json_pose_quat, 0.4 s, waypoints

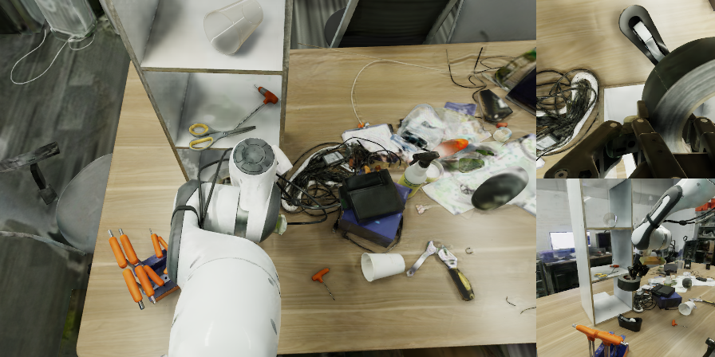R 608 -17 313, 22 7 -97, 12 99 10, 31. Camera 225 -68 1155, 46 1 -89, 1 -100 0
{"arm": {"position": [0.608, -0.017, 0.313], "rotation": [0.109, 0.067, 0.991, 0.043], "gripper": 0.031}}

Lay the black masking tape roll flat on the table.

{"arm": {"position": [0.488, -0.058, 0.188], "rotation": [0.090, 0.020, 0.996, 0.012], "gripper": 0.000}}
